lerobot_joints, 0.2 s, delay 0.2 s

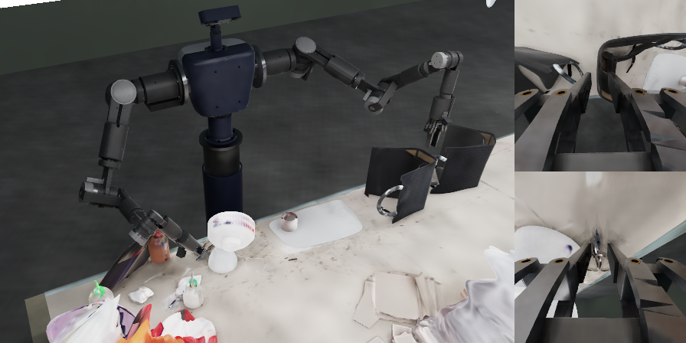R joints -59 64 81 -78 60 116 77, 453 -290 18, -23 47 -85, -89 -46 -2, 25. L joints -152 -58 99 -68 -40 126 -3, 547 655 262, 5 -13 -99, 4 -99 14, 26. Camera 1723 -726 1282, -73 38 -56, 46 89 0
{"right_j1.pos": -58.6, "right_j2.pos": 63.9, "right_j3.pos": 80.9, "right_j4.pos": -77.8, "right_j5.pos": 60.5, "right_j6.pos": 116.2, "right_j7.pos": 77.1, "right_grip.pos": 33, "left_j1.pos": -151.6, "left_j2.pos": -57.6, "left_j3.pos": 99.0, "left_j4.pos": -68.2, "left_j5.pos": -39.8, "left_j6.pos": 125.7, "left_j7.pos": -2.6, "left_grip.pos": 35}

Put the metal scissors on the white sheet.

{"right_j1.pos": -58.6, "right_j2.pos": 63.9, "right_j3.pos": 80.9, "right_j4.pos": -77.8, "right_j5.pos": 60.5, "right_j6.pos": 116.3, "right_j7.pos": 77.2, "right_grip.pos": 0, "left_j1.pos": -151.6, "left_j2.pos": -57.6, "left_j3.pos": 99.0, "left_j4.pos": -68.2, "left_j5.pos": -39.8, "left_j6.pos": 125.7, "left_j7.pos": -2.6, "left_grip.pos": 37}
